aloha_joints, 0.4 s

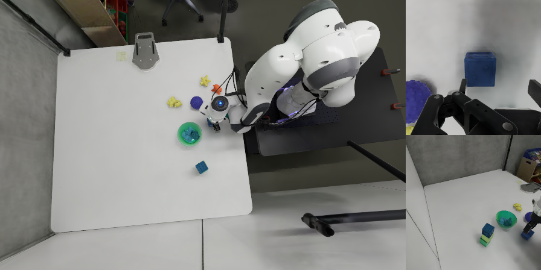R joints 8 26 -1 -144 2 171 -1, 449 49 95, 1 0 -100, -12 99 0, 87. Camera 543 276 1131, -2 -15 -99, -99 12 0
[0.132, 0.452, -0.016, -2.519, 0.033, 2.980, -0.026, 1.00]

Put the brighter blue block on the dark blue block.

[0.082, 0.514, -0.020, -2.475, 0.022, 2.979, -0.084, 0.99]
